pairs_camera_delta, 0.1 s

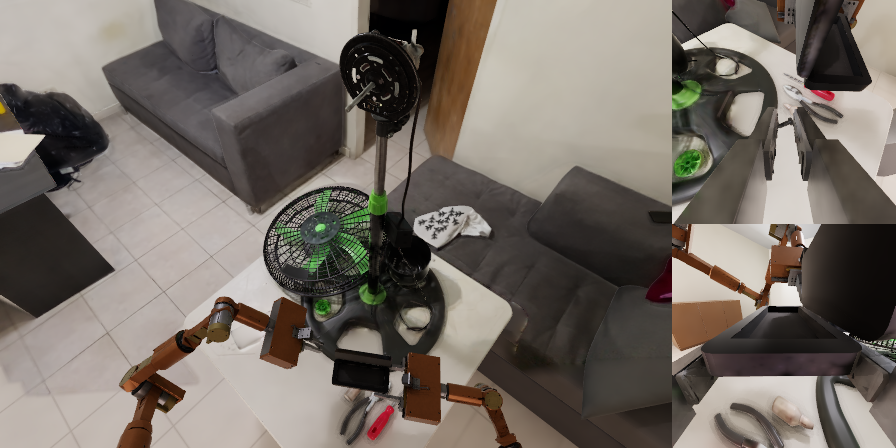R 115 406 944, -99 -12 11, 17 -77 62, 63. L -49 330 977, 76 49 43, -11 75 -65, 10. Base. Head 0 60. Camera 1187, -2 -63 -78

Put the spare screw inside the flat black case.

R: position x=+0 y=+0 z=+0 rotation rx=+0.0 ry=-0.1 rz=+0.1 grip=-7 | L: position x=+2 y=+13 z=-44 rotation rx=+1.0 ry=+4.7 rz=-0.5 grip=-5 | base forward=+0 left=+0 turn_left=+0.0
